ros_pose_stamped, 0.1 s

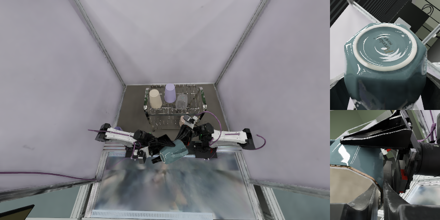R -54 -17 411, -35 80 49, 67 58 -46, 6. L -103 -3 441, -60 -58 56, -64 -7 -76, 79. Camera -165 14 960, 50 3 -87, 1 -100 -3
right_pose: {position: {x: -0.0542, y: -0.0167, z: 0.4107}, orientation: {x: -0.384, y: -0.331, z: -0.254, w: 0.823}}
right_gripper: {position: 0.0058}
left_pose: {position: {x: -0.1032, y: -0.0029, z: 0.4409}, orientation: {x: -0.091, y: -0.462, z: 0.725, w: 0.502}}
left_gripper: {position: 0.0792}

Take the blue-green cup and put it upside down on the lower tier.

right_pose: {position: {x: -0.0536, y: -0.0168, z: 0.4110}, orientation: {x: -0.383, y: -0.331, z: -0.256, w: 0.823}}
right_gripper: {position: 0.0000}
left_pose: {position: {x: -0.1039, y: -0.0051, z: 0.4439}, orientation: {x: -0.093, y: -0.462, z: 0.729, w: 0.496}}
left_gripper: {position: 0.0379}
